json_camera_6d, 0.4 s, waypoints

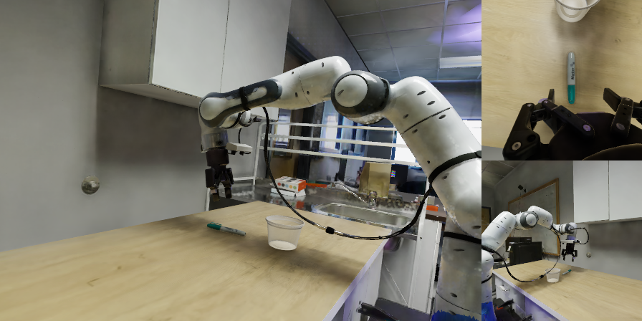R -58 130 974, 14 99 -7, -39 -1 -92, 87. Camera 289, 10 -99 -5
{"arm": {"position": [-0.058, 0.130, 0.974], "rotation": [0.908, -0.156, -0.388, -0.394, -0.012, -0.919], "gripper": 0.087}}

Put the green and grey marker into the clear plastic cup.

{"arm": {"position": [-0.075, 0.148, 0.981], "rotation": [0.900, -0.205, -0.385, -0.391, 0.011, -0.920], "gripper": 0.088}}
